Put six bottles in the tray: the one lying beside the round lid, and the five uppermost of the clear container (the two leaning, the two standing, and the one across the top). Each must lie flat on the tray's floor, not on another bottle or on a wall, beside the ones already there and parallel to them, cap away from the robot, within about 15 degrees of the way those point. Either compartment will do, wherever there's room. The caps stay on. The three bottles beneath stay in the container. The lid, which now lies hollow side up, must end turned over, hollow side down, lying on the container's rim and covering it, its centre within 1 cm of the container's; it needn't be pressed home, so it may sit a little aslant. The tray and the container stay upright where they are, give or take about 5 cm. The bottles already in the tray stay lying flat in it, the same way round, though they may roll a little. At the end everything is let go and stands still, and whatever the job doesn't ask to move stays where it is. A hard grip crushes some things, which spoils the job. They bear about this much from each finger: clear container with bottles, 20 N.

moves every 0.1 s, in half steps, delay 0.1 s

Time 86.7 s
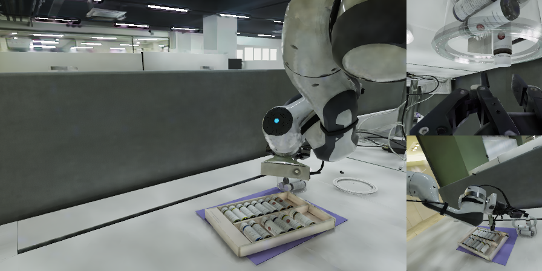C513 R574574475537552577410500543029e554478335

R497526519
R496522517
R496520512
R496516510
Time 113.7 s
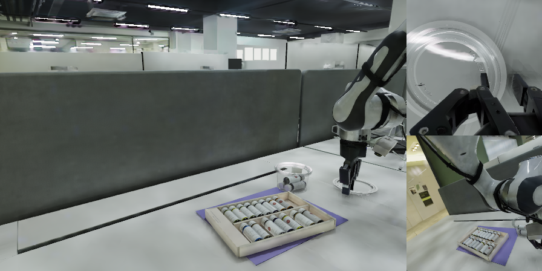C513 R616596454501600500430501429028e626453367

R500496494498502501473
R500496494498502501483
R500496494498502501493
R500496494
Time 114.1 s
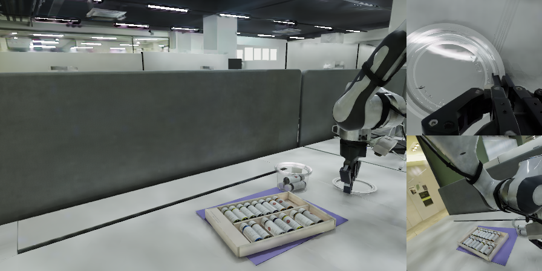C513 R616596454501600500429501429003e626453367

R500498496
hold
hold
hold
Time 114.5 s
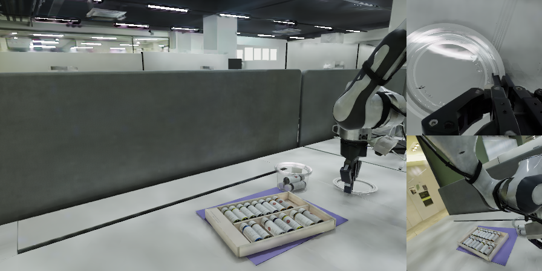C513 R616596454501600500429500430003e626453367

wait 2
R497492499
R498484496
R498458496
R500436496
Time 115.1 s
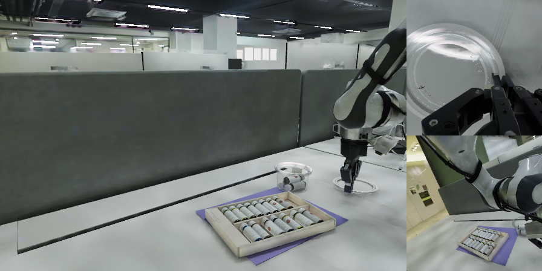C513 R616595453500600499429500430003e626452366

R483408494
R465388493
R415396491
R373410489
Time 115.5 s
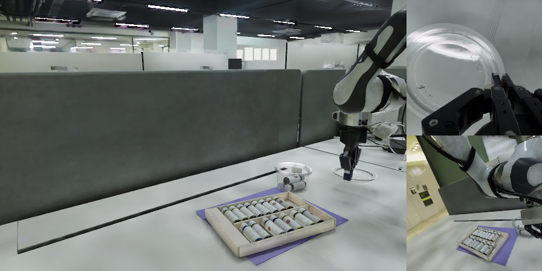C513 R613583454500600500429500430003e625445362

R338442488
R321468488
R316486493
R321494499
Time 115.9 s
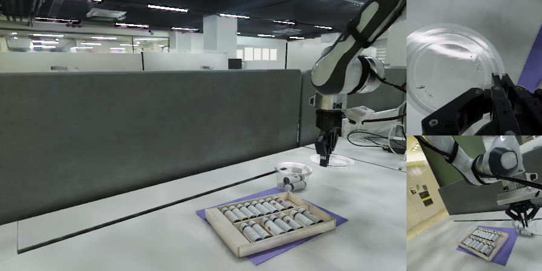C513 R590572452500600499429499429003e618440358

R334500511501502497497
R346510519
R389530525
R428546529
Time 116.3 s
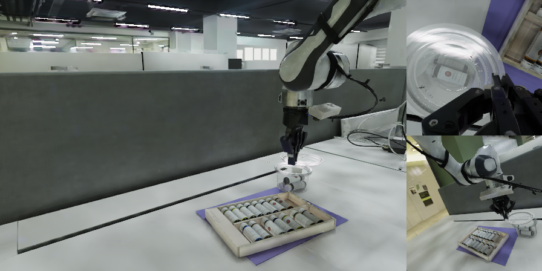C513 R565569448500600499429499429003e608441358

R467550531
R491548532
R499538530
R497528529
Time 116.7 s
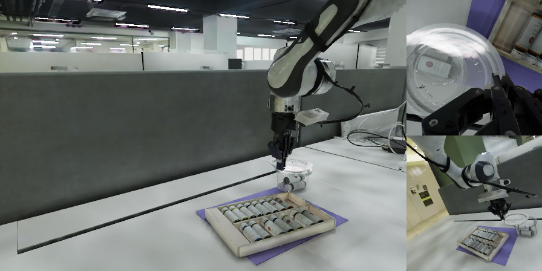C513 R559574448500600498429499430003e604445359

R494522528
R493518526506498498497
R493516526506498498497
R493516526
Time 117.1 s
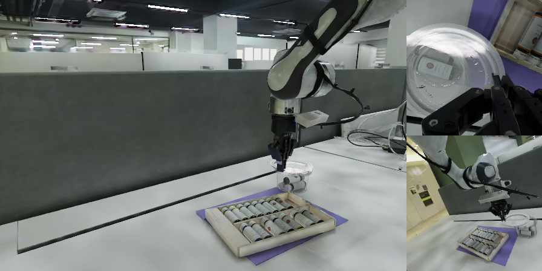C513 R559575449500600498429499430003e604446360

R493516525
R494516522
R494514517
R496508510
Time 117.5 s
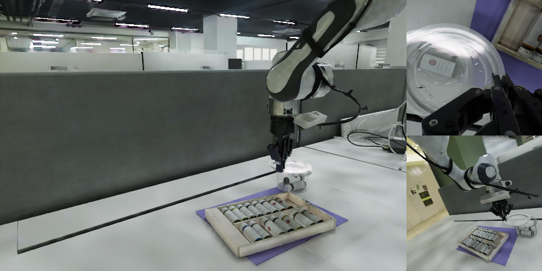C513 R559576451501600499429500429003e603448361

R499502507
R501498502
R502496499
R501496497
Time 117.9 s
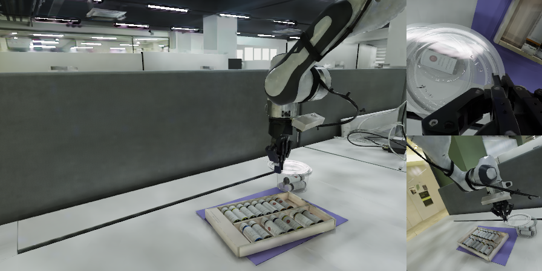C513 R558577452501600500429501429003e602449362

R501496497
R503498497
R502498495
R500498496
R500498496
R500498496
R500498496
R500498496500500500531
R500498496500500500531
R500498496500500500529
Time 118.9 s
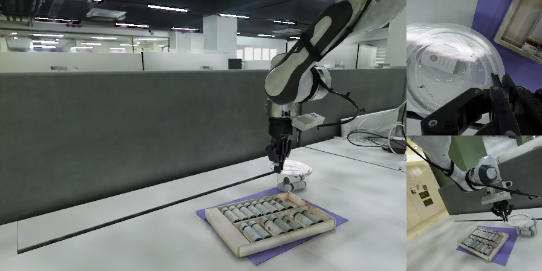C513 R558577453501600500429501429009e602449362

R502498495500500500520
R502498495500500500511
R502498495
R502496495
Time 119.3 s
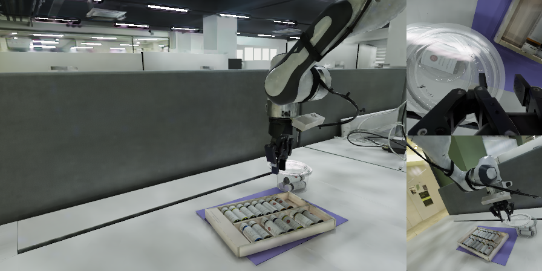C513 R558577453501600500429501429034e602449362

R503496497
R501496497
hold
hold
